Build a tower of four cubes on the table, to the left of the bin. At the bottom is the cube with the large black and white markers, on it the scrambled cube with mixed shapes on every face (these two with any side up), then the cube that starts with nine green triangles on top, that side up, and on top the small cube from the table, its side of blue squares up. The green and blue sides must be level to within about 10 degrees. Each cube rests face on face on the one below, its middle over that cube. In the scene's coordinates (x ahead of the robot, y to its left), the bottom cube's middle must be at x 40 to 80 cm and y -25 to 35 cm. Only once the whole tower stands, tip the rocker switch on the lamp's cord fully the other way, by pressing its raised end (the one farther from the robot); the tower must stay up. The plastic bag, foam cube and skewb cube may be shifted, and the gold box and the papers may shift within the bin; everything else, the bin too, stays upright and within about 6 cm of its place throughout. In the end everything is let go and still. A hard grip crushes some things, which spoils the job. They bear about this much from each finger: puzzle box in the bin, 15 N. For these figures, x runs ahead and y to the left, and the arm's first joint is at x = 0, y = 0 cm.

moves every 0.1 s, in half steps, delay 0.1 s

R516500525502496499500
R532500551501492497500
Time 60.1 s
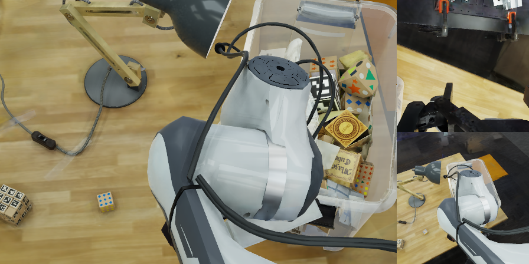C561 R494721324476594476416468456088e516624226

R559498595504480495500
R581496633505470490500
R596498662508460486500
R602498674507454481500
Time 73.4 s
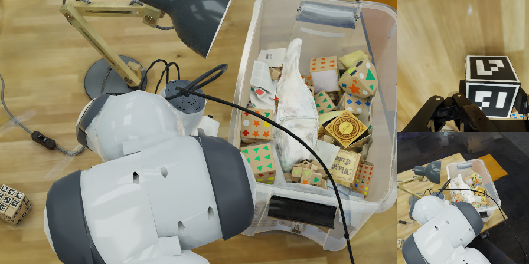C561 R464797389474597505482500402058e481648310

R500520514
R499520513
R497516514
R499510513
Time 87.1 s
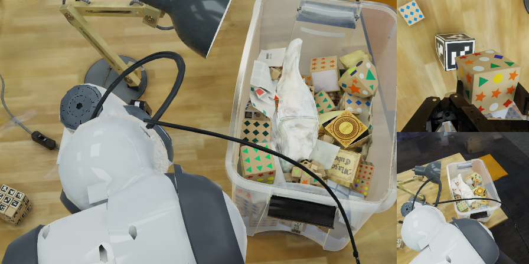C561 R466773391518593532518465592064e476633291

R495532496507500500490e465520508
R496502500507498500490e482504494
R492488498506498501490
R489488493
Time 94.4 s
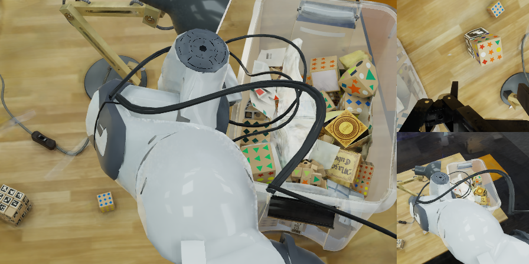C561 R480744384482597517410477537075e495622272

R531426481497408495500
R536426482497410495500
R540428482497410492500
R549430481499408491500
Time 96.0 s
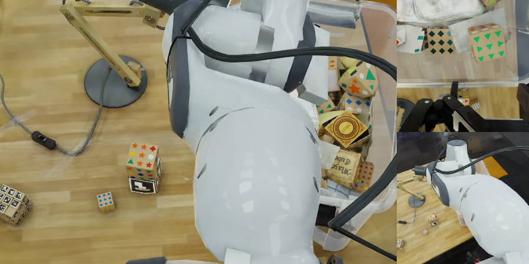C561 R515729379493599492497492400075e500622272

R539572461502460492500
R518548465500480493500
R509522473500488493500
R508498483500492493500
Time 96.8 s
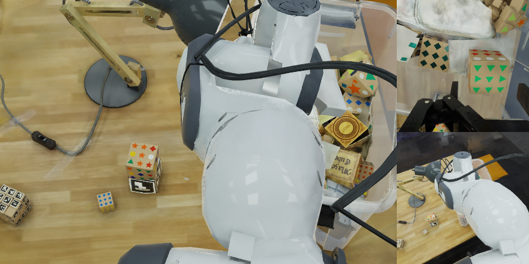C561 R520740376497600492513493401075e501622274

R501486490
R498488489
R496492490
R496498490
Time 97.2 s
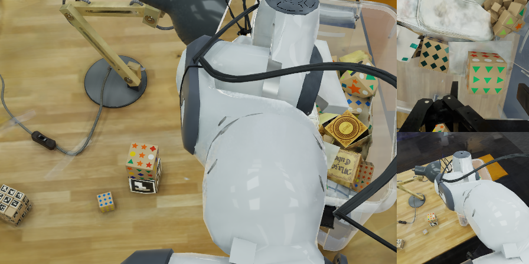C561 R520738375498600493515493401075e501622272

R497500495
hold
hold
R500502504
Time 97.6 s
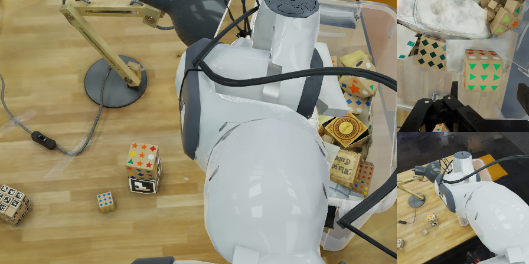C561 R520738374498600493514493401075e501622271

R502502503
R502502503
R502502503
R502502503
R502502503
R502502503
R503518508
R503534512
R503552512
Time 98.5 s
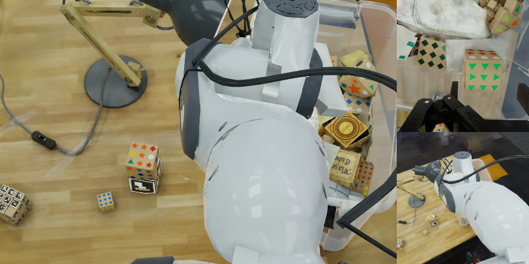C561 R520738374498600493514493401075e501622271

R501566509
R498572504
R496570500
R492558495
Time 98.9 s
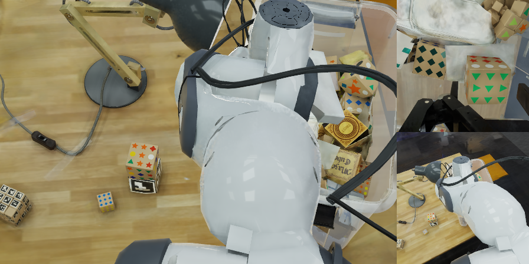C561 R521747375500600492513492401075e500623276

R491548494
R489532497
R488520500503500505500
R488512503503500505500
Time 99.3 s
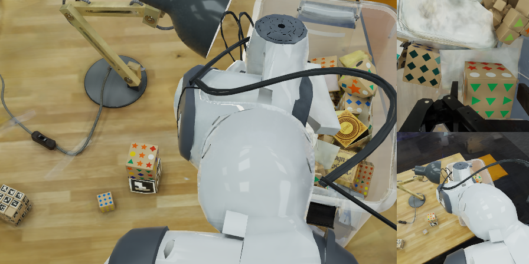C561 R521752373501600492513492401075e500624278

R489508505503500505500
R490506504501500506500
R491504501501500506500
R491504501501500506460
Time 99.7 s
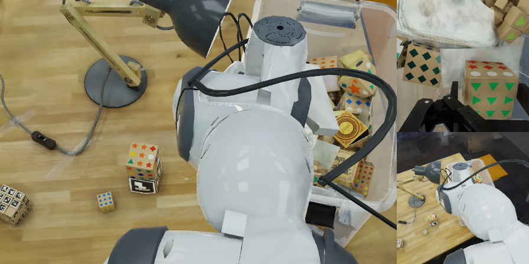C561 R520752373501600492513492401075e500624278

R496504500502498503460
R497502502502498503460
R497502502502498503460
R496502500502498503460
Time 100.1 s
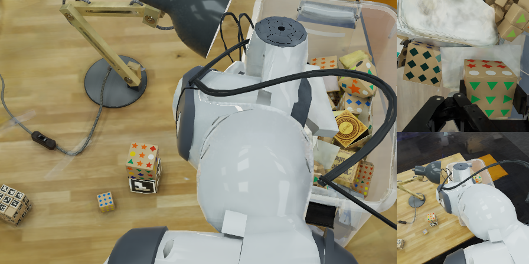C561 R520752374500600492513493401057e500624278

R497504499502498503460
R499502498501498502460
hold
hold
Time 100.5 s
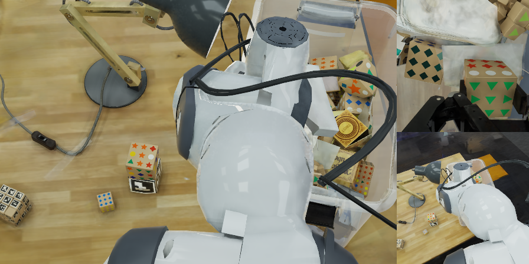C561 R520752374499600493514493401057e500624278

hold
R500486488
R497470480
R498428482500502500490
R500386486500504500490
R508340497498524501490
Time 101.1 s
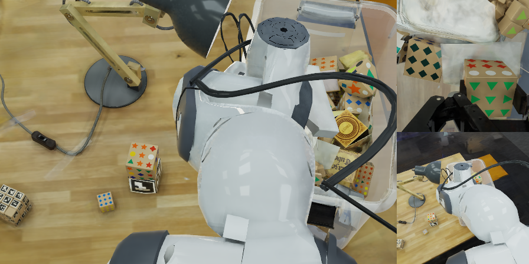C561 R519749373498600494514494401057e501623275

R517306508497544499490
R503302531496564498490
R490314549495576496490
R449366565494584494490
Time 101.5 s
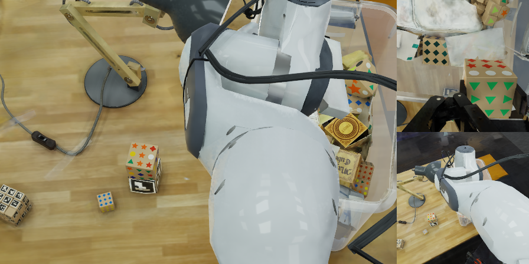C561 R518724376493600496489495401057e502621267

R414412577493588497490
R385468572493590497490
R375508564492592498490
R379538552492592498490
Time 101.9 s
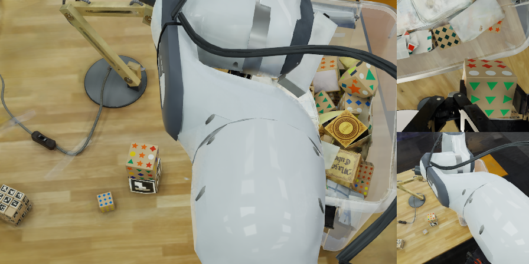C561 R505714384491600499452495412057e500621267

R384552544494594499490
R388560537497594499490
R389566529498594501490
R391578521500592500490
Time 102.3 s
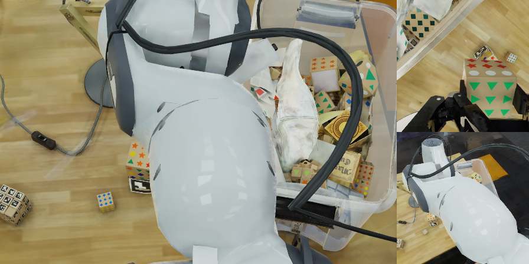C561 R484725390490599502415492448057e495623274

R390588517500592500490
R401610515500590500490
R411630513500588500490
R442642513499574498490
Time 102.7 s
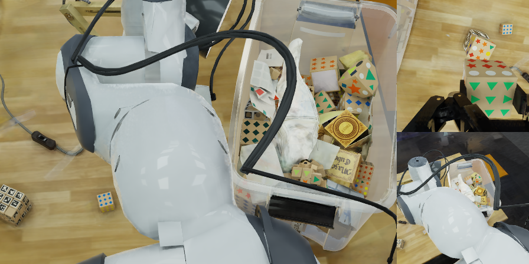C561 R469738392491599507401492485057e491625279

R465650512499562498490
R488626503499540498490
R498600497499524498490
R500552496500512500490
